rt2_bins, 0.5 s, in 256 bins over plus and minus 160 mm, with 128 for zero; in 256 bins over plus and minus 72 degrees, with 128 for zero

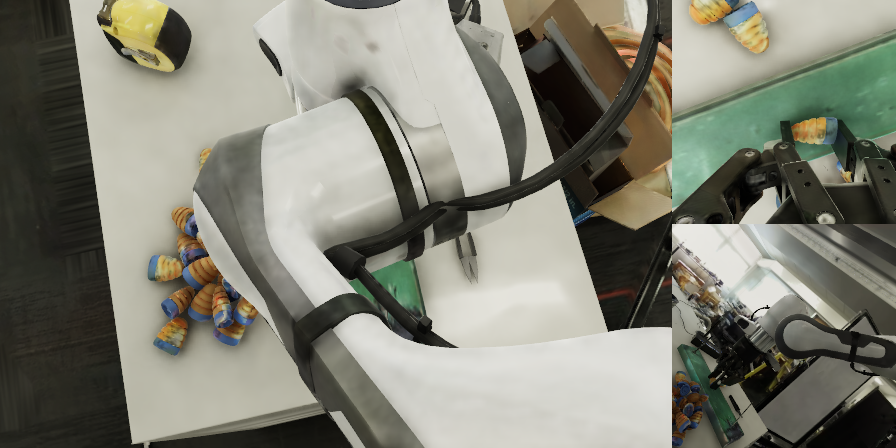R 682 115 43, 0 0 -100, -97 23 0, 34. Camera 462 148 700, 26 -2 -97, -8 -100 0

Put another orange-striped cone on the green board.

0 128 128 128 128 128 128 243
